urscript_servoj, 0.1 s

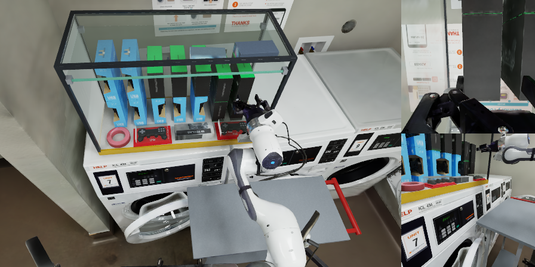R joints 85 -56 -86 -97 -59 173 3, 726 -294 279, 99 6 -14, -5 100 2, 74. Camera 4 -12 1028, 58 -8 -81, -5 -100 7
servoj([1.4837, -0.9824, -1.5016, -1.6948, -1.0267, 3.0206, 0.0438])
rq_move(40)

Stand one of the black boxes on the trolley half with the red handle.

servoj([1.5400, -0.9512, -1.5451, -1.6269, -1.0290, 3.0214, 0.0621])
rq_move(41)
